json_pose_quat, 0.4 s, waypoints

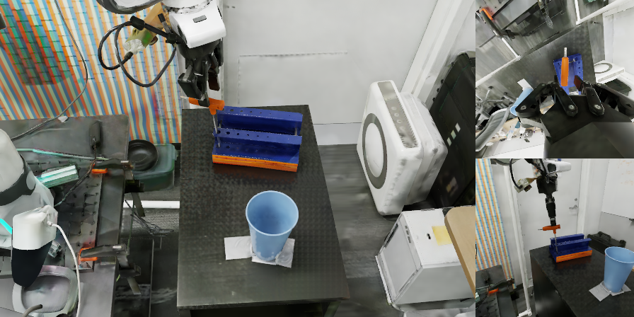R 417 112 191, 12 -3 -99, 43 90 3, 45. Camera 437 -536 804, 4 62 -78, 100 -5 1
{"arm": {"position": [0.417, 0.112, 0.191], "rotation": [0.063, 0.221, 0.973, 0.001], "gripper": 0.045}}

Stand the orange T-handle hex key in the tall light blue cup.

{"arm": {"position": [0.420, 0.112, 0.168], "rotation": [0.058, 0.203, 0.977, 0.008], "gripper": 0.036}}
